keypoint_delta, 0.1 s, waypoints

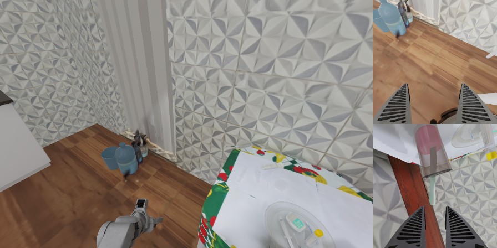R 563 509 85, 66 -2 75, -73 -28 63, 48. L -194 844 396, 2 86 51, 100 -2 -1, 119. Base. Camera 692, 0 54 84, 100 0 0

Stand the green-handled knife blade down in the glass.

R500500500502500498496498503 L500500500 B500500500
